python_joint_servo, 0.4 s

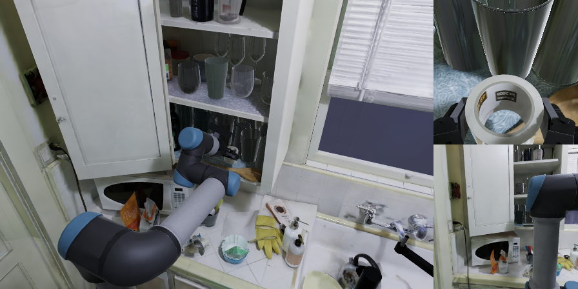R joints -224 -93 104 -149 -102 11, 496 -361 461, 39 -66 -64, -86 -50 0, 53. Camera -410 -16 1192, 78 -24 -58, -30 -96 1
arm.servo_j([-3.905, -1.628, 1.811, -2.606, -1.782, 0.183])
arm.gripper.move(0.053)

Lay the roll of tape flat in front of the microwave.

arm.servo_j([-3.933, -1.824, 1.838, -2.454, -1.625, 0.047])
arm.gripper.move(0.013)
